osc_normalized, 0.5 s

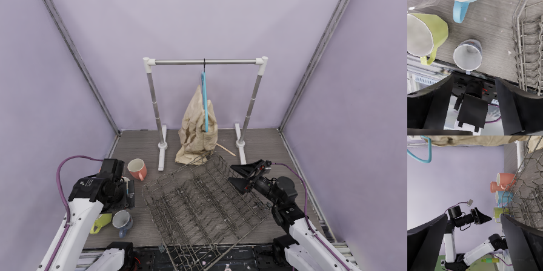R 251 -125 257, 73 68 -1, -2 0 -100, 89. L 159 323 179, 29 19 -94, 23 -97 -12, 70. Camera -90 10 851, 68 -3 -73, -4 -100 0

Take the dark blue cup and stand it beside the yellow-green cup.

done
